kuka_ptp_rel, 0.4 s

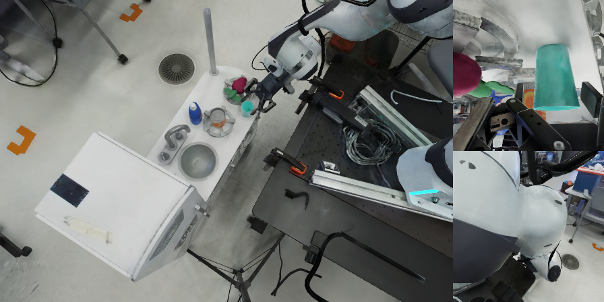R joints -50 94 27 -81 38 148 -150, 540 -61 51, 32 71 -62, -91 41 0, 66. Camera 355 393 1060, 15 -24 -96, -84 -53 0

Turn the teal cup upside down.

PTP_REL {A1 0.02, A2 0.01, A3 0.02, A4 -0.03, A5 0.16, A6 0.16, A7 0.16}
GRIP(22.3)
